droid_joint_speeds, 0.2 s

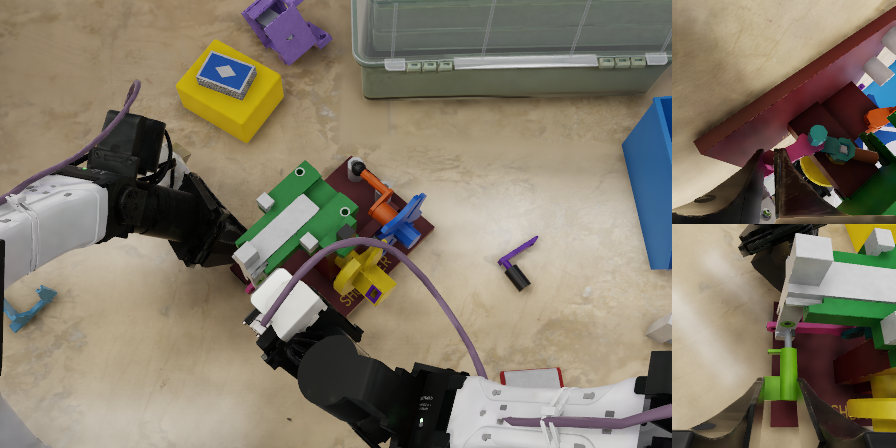R joints 70 96 38 32 28 2, 201 63 84, 68 61 -41, 71 -69 15, 26. L joints -12 105 53 -18 37 -58, 297 112 42, 11 -65 -75, 59 -57 58, 12. Camera 1 1 849, 38 1 -93, 0 -100 -1

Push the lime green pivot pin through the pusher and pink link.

[0.00, 0.00, 0.00, 0.00, 0.00, 0.00, 1.00, 0.01, 0.02, 0.01, 0.00, 0.00, 0.01, 0.90]
